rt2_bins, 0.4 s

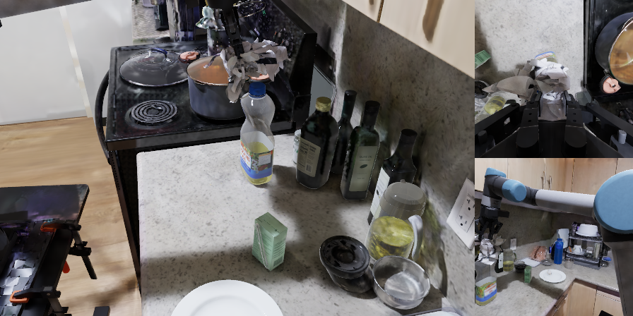R 658 204 369, 26 4 -96, 0 100 4, 29. Camera 578 -691 719, 7 80 -60, 100 -9 0

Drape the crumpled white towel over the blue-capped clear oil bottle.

0 132 128 124 147 137 131 255
